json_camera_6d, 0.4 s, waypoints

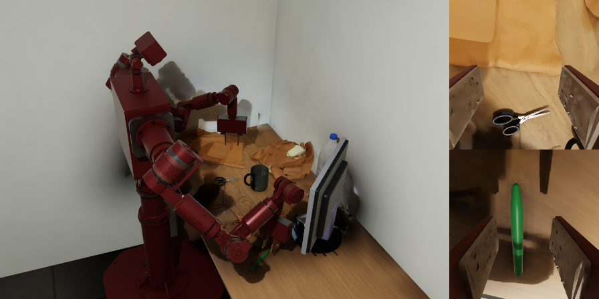R 170 377 1672, -12 90 43, 79 35 -50, 34. L 37 -36 2139, 0 83 56, 99 8 -12, 52. Camera 1305, 0 -83 -56
{"right": {"position": [0.170, 0.377, 1.672], "rotation": [0.595, -0.278, 0.754, 0.794, 0.345, -0.500], "gripper": 0.034}, "left": {"position": [0.037, -0.036, 2.139], "rotation": [0.146, -0.558, 0.817, 0.989, 0.079, -0.123], "gripper": 0.052}}

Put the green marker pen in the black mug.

{"right": {"position": [0.159, 0.406, 1.693], "rotation": [0.611, -0.308, 0.729, 0.786, 0.351, -0.510], "gripper": 0.034}, "left": {"position": [0.037, -0.036, 2.139], "rotation": [0.146, -0.557, 0.817, 0.989, 0.080, -0.123], "gripper": 0.052}}
